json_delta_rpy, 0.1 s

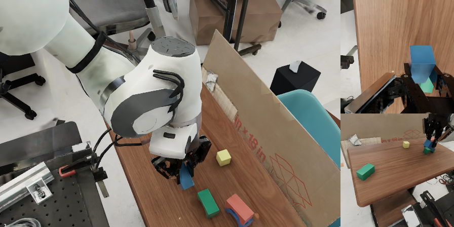R 530 -18 85, 2 -13 -99, 99 11 0, 29. Camera 373 -326 727, 24 59 -77, 93 -38 0

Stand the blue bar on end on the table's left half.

{"arm": {"position": {"x": 6.1, "y": 11.1, "z": -0.4}, "rotation": {"roll": 5.6, "pitch": 0.8, "yaw": 0.3}, "grip": 0.00}}
